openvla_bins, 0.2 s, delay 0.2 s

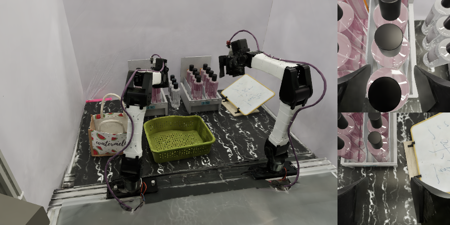R 309 -202 1241, -13 -4 99, 99 -9 12, 70. L -73 -154 1343, -18 -11 98, 98 -11 17, 68. Camera 776, 0 -84 -54

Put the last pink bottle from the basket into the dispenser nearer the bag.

128 128 128 128 128 128 199 128 128 126 128 130 128 199
